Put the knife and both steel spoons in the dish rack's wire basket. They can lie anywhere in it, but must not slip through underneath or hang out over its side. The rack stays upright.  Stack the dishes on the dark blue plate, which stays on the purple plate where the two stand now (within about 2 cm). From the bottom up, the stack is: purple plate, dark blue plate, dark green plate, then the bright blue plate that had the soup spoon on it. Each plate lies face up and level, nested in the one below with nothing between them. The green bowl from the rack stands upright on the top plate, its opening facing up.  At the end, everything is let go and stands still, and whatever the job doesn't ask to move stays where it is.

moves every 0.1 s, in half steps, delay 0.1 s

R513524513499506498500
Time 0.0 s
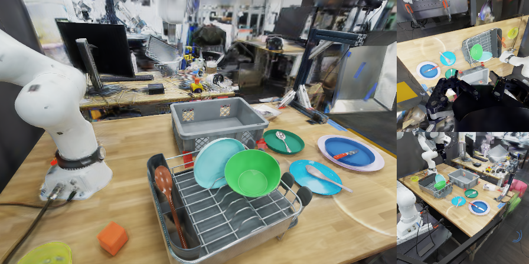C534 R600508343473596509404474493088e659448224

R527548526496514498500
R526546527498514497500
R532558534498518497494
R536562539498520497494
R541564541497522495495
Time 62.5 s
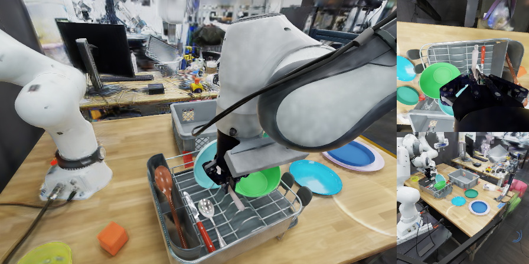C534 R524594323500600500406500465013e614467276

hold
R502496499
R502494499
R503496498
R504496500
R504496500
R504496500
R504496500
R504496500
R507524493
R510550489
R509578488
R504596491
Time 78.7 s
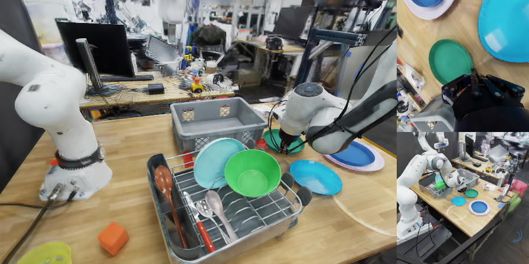C534 R596632409514593534462537415002e626496311

R503498498
hold
hold
hold
hold
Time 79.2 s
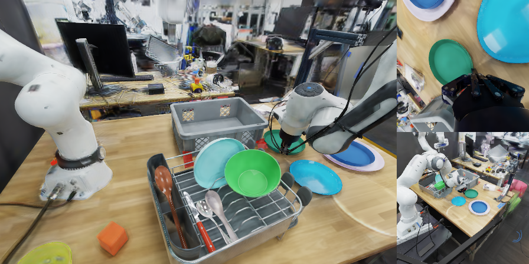C534 R597632408515593534462537415002e627494310

hold
R499466503
R501434502
R515418502502506499498
R531412497499514498498
R555436494499528498498
R570464492500540500498
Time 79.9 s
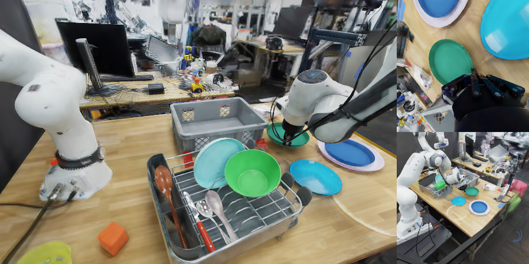C534 R600620409518593533457537418002e628489308

R583488494501548502498
R590502497501554502498
R593506502503556501498
R592504505503558501498
R591502508504558500498
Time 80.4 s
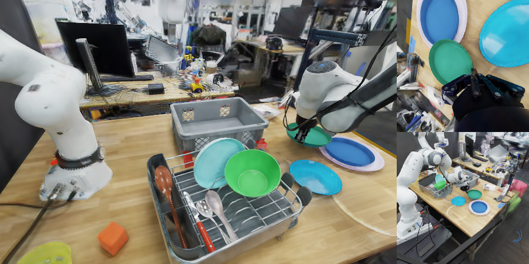C534 R619619408528593523432536436002e631485307

R588502510504558500498
R587500512506558499498
R588498517506558499498
R559498520506542499498
R555500521506538499498
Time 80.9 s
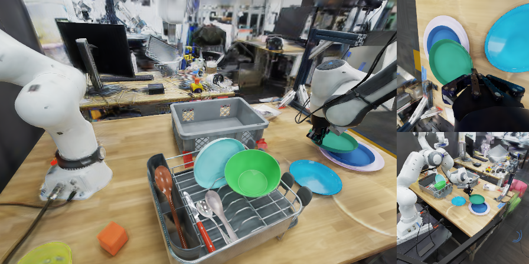C534 R634618406534593513415536461002e634485308

R550504521506536499498
R550506521506536499498
R538506524505528497498
R534508526505524497498
R528510527507522496498
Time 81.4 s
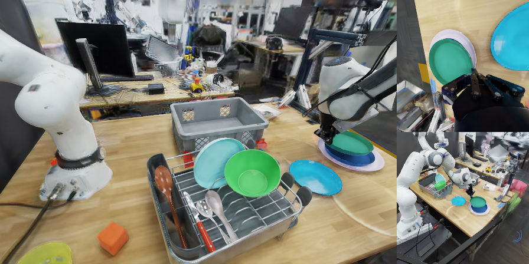C534 R642617406535593507410535475002e636485308

R528512527507522496498
R527514528507520496498
R527514528505518497498
R525514529505518497498
R525514529505516497498
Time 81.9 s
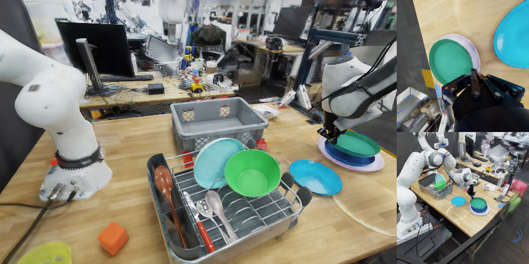C534 R646617406535593504408535484002e637485309

R524512528507516496498
R517512527507512496498
R512512528506510494498
R507512526504506495498
R507512526504506495498
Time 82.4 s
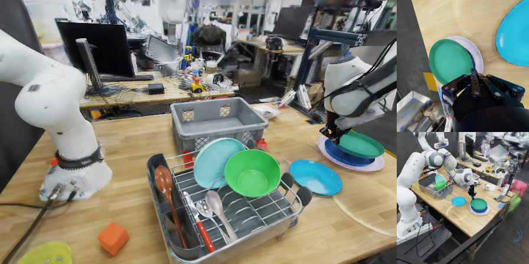C534 R648617406536593502407536487002e637486310

R505512527505506497498
R505512527505504497498
R506512525505504497498
R504510518
R503506512
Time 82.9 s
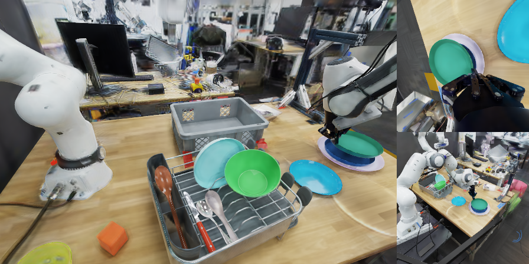C534 R649619409537593503408537490002e637488311

R501500506
R500496500
R499494498
R500494496
R500494496
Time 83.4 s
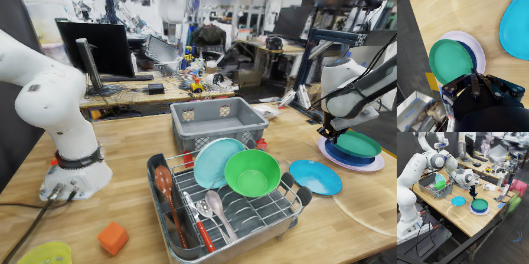C534 R648620410537593504408537491002e636490312

R501496495
R501496495
R501496495
R501496495
R501496495
R500512496
R500524496
R499532498
R498530501
R496534505
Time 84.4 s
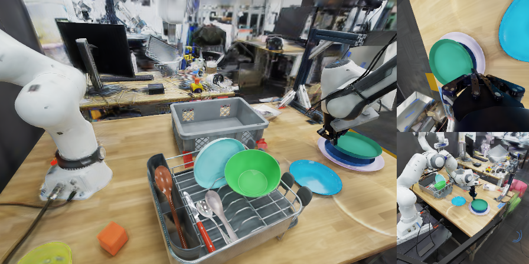C534 R649621408537593503408538491002e636490312

R496534509
R496534512
R497536514
R496532516
R495532519
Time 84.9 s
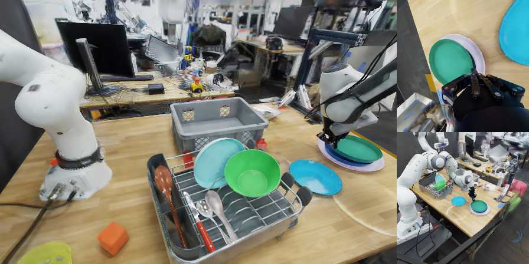C534 R649625407538592501408538491002e636492312

R495532522505498504498
R493528523505498504498
R494524525505498504498
R494522525505498504498
R493520523505498504498
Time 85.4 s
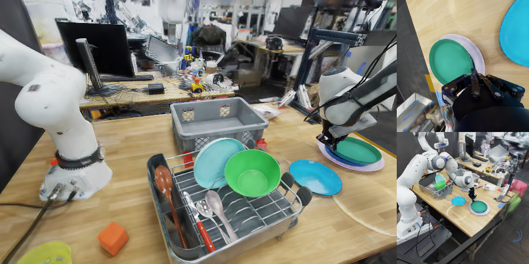C534 R649626407538592501408538490002e636493313

R495518522505498504498
R495518522505498504498
R497518518504498502518
R497516514504498502518
R498512508501500502516
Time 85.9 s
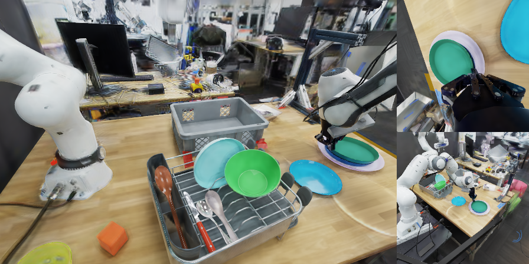C534 R649628409537593504408537490017e636494314

R498506501501500502507
hold
R496494498
R498494497
R500494496
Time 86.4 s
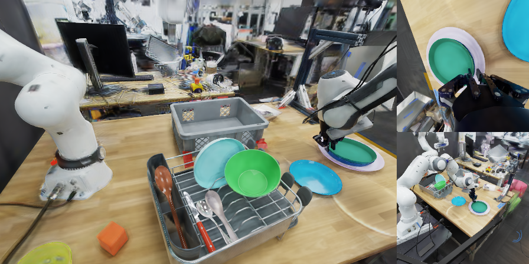C534 R648629410537593504408537490020e636496314

R500494496
R501494495
R500494496
R500494496
R500496496
R501496495
R500498493
R502498492
R500500493
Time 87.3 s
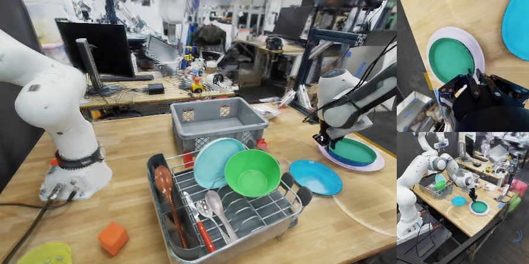C534 R648629410536593504407537491020e636495314

R501500495
R501500497
hold
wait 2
R493468497
R488436496
